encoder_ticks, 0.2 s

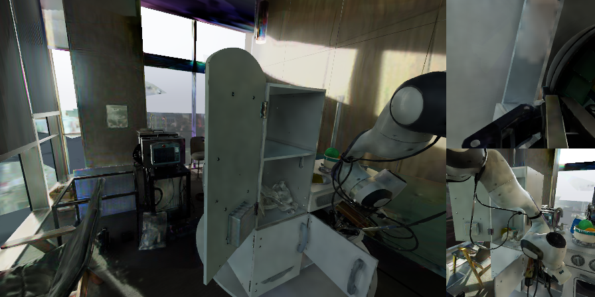R joints 10 15 -42 -140 72 151 -21, 448 -263 240, 42 12 -90, 87 23 44, 4. Camera 47 490 759, 87 -43 -23, -44 -90 3
2159,2214,1565,459,2871,3760,1811,4

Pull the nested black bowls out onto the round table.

2237,2123,1480,402,2564,3795,2027,0
